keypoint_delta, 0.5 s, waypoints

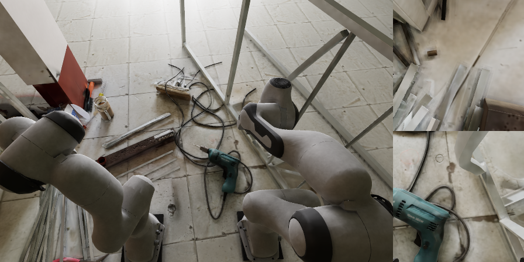R 272 814 519, -2 100 -3, 100 2 3, 78. L -649 1014 440, -2 100 -1, 76 3 64, 54. Camera 1127, 1 84 54, 100 -1 0

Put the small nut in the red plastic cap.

L444524492508499507505503497
